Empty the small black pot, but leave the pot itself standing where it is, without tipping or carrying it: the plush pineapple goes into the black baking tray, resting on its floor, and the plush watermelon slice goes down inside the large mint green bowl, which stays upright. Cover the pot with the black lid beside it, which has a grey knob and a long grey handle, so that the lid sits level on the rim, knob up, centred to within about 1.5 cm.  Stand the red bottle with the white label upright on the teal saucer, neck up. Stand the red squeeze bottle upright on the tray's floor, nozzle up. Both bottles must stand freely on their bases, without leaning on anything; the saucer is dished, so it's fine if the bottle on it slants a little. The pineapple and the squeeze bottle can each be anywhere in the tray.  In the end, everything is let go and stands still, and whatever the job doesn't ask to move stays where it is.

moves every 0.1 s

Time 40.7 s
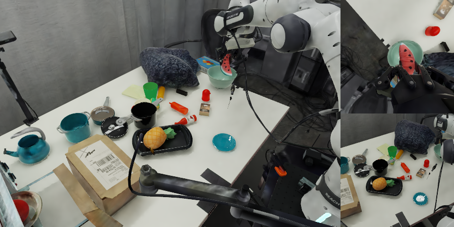C539 R577650537497599513402500479043e601558413

R495537514
R494534512
R495529512
R495523511
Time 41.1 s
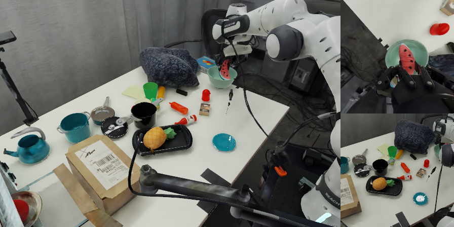C539 R577659538498599512402501479043e601565416

R496520510
R496518509
R496516508
R496516508
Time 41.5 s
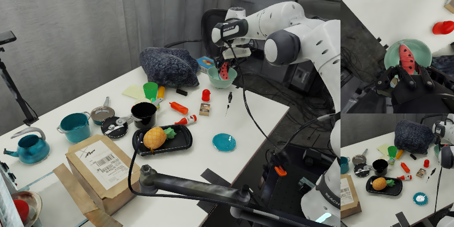C539 R577663539498599512402501479043e601569417

R496516507
R496516507
R496515507
R496512507
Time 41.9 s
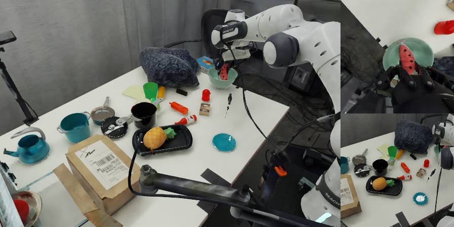C539 R577666539498599511402501479043e600571417

R496510507
R496507507
R496506507
R496506507e501520504
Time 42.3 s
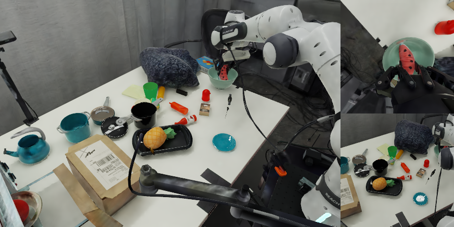C539 R577666539498599511402501479043e600572417

R496506507e501520504
R497505507
R497501507
R497497506
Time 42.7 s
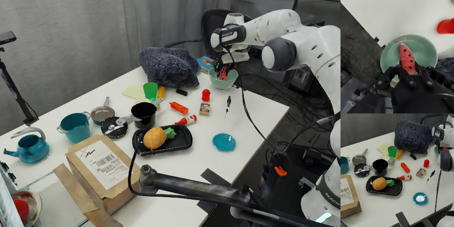C539 R576669540498599512402501479043e600575418

R498494505
R498493502
R499495499
R499497497
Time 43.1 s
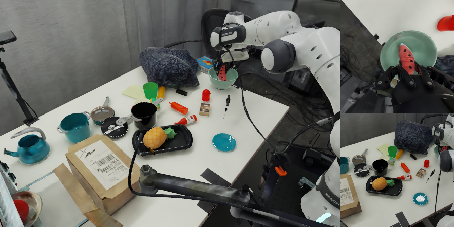C539 R576668542498599513402500478042e601576418

R500499497e500501500
R500500497
R501500498
hold
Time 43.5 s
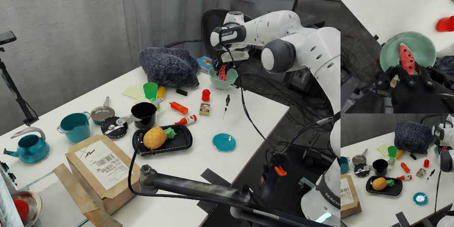C539 R576668541497599512402500478042e601576418

hold
R501500499499501500524
R501500499499501500524
R501499500499500500524
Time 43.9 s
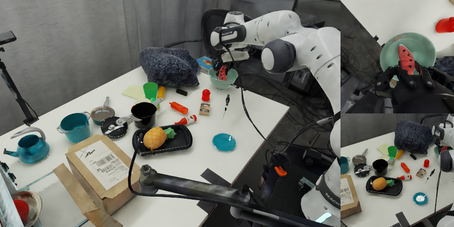C539 R576668541497599511402500478054e601576418

R500499501500500500517
R500500501500500500508
hold
hold
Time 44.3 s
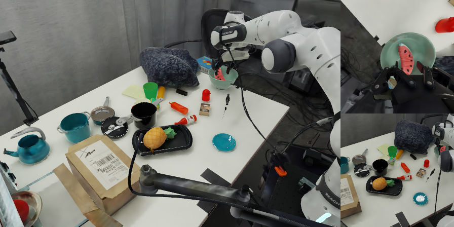C539 R576667541497599511402500478066e601576418

hold
hold
hold
hold
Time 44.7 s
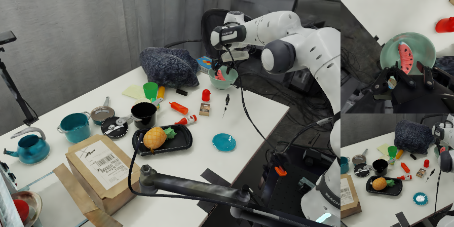C539 R576668541497599511402500478066e601577418

hold
hold
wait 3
R500476497
R500452493
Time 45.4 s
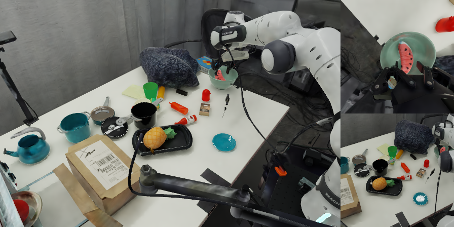C539 R576666541497599512402500478066e601575418

R496432485501501500500
R492421474
R482437462499503500479
R474458452498505500479
